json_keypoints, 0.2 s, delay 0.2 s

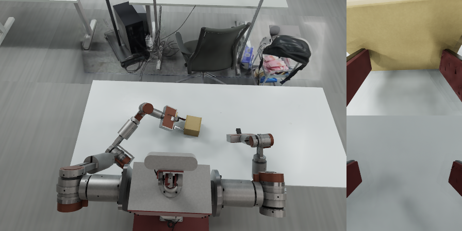R 416 -401 65, 46 4 -89, 8 -100 0, 84. L 500 -58 42, -10 -85 -52, -98 17 -9, 66. Camera -129 -10 1359, 47 1 -88, 4 -100 1
{"right": {"points": [361.1, -405.4, 171.0, 412.1, -349.0, 64.6, 420.9, -452.6, 64.7]}, "left": {"points": [511.4, 44.0, 103.5, 457.7, -51.1, 37.7, 542.3, -65.4, 45.7]}}

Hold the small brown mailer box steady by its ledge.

{"right": {"points": [354.8, -380.5, 148.4, 420.3, -314.7, 56.3, 440.0, -416.8, 56.1]}, "left": {"points": [484.1, -20.7, 90.0, 438.4, -127.6, 38.0, 523.8, -130.9, 39.9]}}
